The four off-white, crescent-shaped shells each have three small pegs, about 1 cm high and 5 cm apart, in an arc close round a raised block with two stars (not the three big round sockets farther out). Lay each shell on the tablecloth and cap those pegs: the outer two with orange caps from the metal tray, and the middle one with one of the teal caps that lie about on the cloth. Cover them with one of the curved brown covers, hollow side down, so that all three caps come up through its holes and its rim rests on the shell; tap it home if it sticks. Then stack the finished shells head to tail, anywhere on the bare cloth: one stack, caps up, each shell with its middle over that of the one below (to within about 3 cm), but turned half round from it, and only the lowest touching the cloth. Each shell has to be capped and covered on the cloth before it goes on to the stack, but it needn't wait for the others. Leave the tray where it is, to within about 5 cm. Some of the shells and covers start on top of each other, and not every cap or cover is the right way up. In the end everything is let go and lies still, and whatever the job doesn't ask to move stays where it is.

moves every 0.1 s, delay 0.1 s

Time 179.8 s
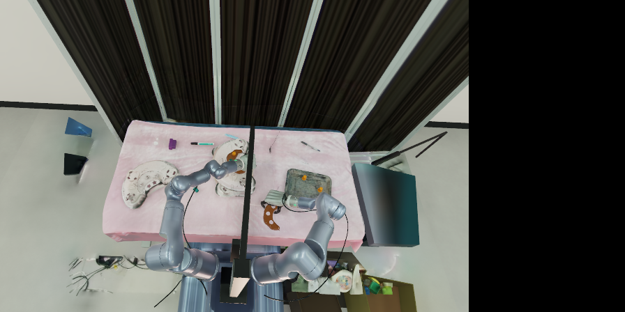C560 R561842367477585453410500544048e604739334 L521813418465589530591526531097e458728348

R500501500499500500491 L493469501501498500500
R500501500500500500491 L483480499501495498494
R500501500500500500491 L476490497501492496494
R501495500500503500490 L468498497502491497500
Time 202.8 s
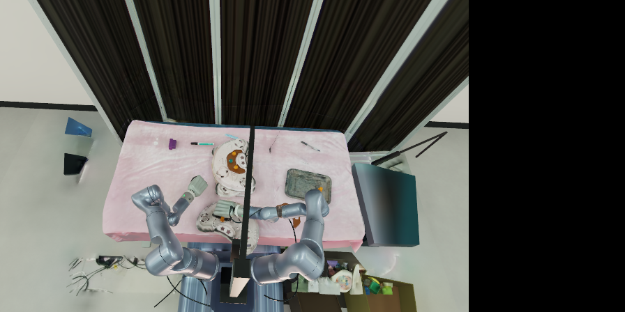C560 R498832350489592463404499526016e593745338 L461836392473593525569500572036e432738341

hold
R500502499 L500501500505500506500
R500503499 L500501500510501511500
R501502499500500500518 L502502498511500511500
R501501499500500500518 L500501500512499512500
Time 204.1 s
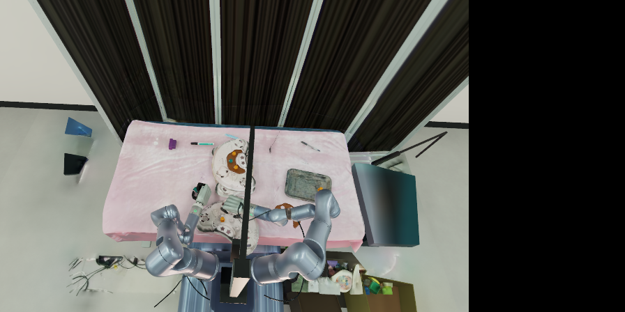C560 R510826354481592466411498546029e602740335 L461840392442559557570500572036e444764331

R534502513500517501500 L500508499
R535501513500517501500 L500506500e495505494
R534501512500517501500e516502485 L500503500e493503494
R534501513500517501500e514501486 L500503500
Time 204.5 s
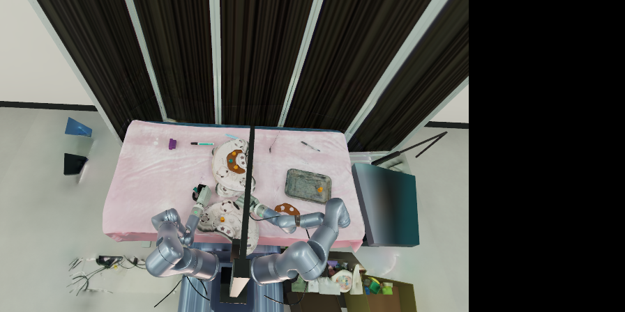C560 R524827359471591471425497566030e611743327 L461843392442558557570500571036e445767328

R535502513500517501500 L499501501500499500475
R535502513500518501500 L500500500500499500475
R534500513500517501500 L500500500500500500493
R533500513500517501500
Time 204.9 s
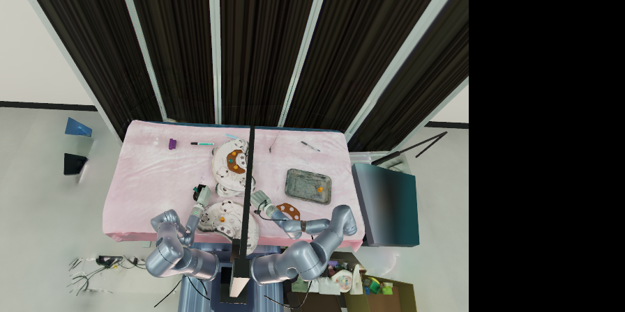C560 R538828364464591479443496582030e616744320 L461844392442558557570500572017e444768327

R534501514500517501500
R534501513500518501500
R535501513500518501500 L500500500500500500506e493500497
R534501513500517501500 Le493501497
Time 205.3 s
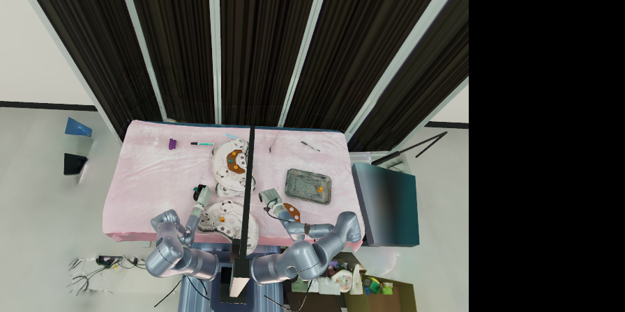C560 R552828370458590489465496594030e619746315 L461844392442558557570500572017e444768327

R534501513500517501500e503500496
R535501514500518501500
R536502514500517500500
R535501514500517501500
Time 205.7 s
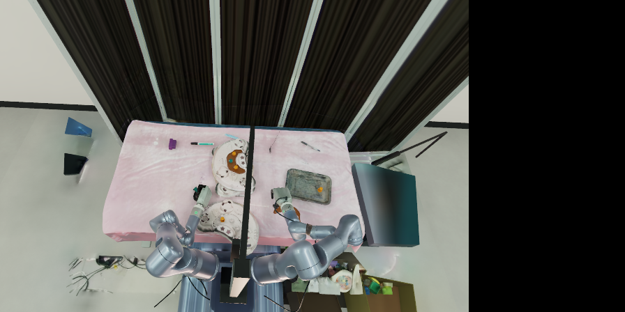C560 R566829375455589499489495599030e621746312 L461844392442558557570500572017e443768326

R534501513500518501500
R534501513500518501500
R534502512499517502500
R535502512499517501500 Le494501497
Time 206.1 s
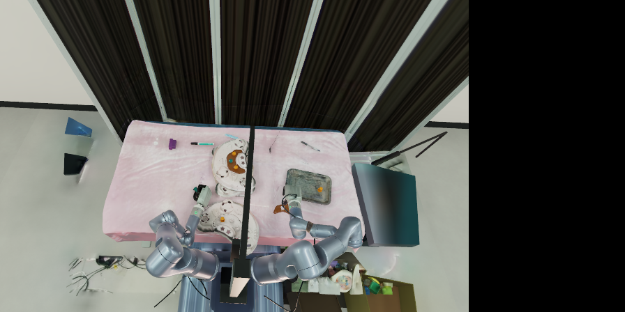C560 R579829380455589510514496599030e621748311 L461844392442558557570500572017e442768326

R536501513500518501500 Le493501496
R534501514500518501500
R533501513500517501500
R532500513500517501500
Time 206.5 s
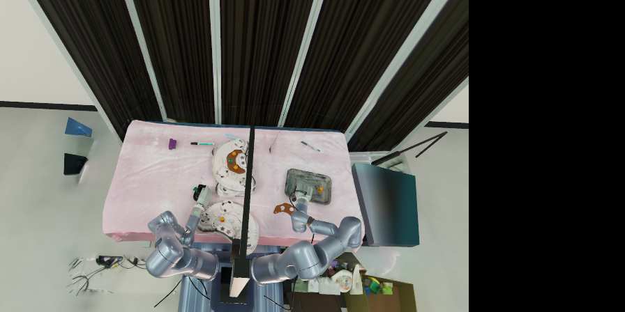C560 R594830385457588521538497593030e620748312 L461844392442558557570500572017e441768325

R533501513500517501500
R532501514500517501500
R533501513500517501500
R532500514500517502500
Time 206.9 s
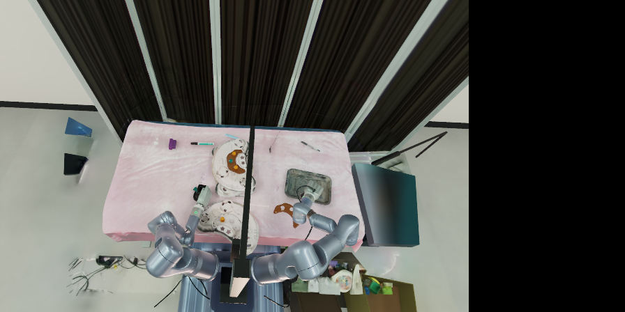C560 R608831390462588530559498581030e618749314 L461844392442558557570500572017e441768325

R533501513500517502500
R532501513500517501500
R530501512500516501500 Le494501497
R525501511500514501500 Le494501496
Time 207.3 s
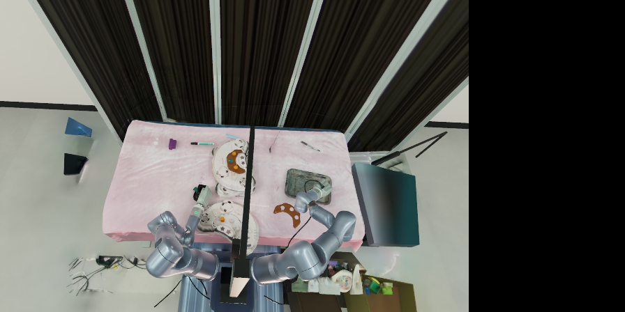C560 R622831395469587538577499564030e615750318 L461844392442558557570500572017e441768325

R519501509500511501500
R514502507500508501500
R512502506500507501500
R510502505500506501500
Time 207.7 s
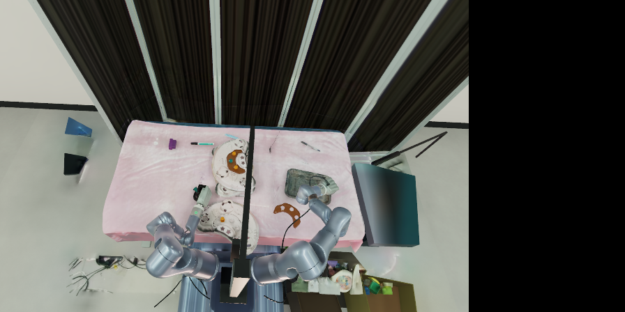C560 R631832398475587543586500552030e611751322 L461844392442558557570500572017e440769324

R507501505500505501500
R506501503500504501500
R503504502
R501506501
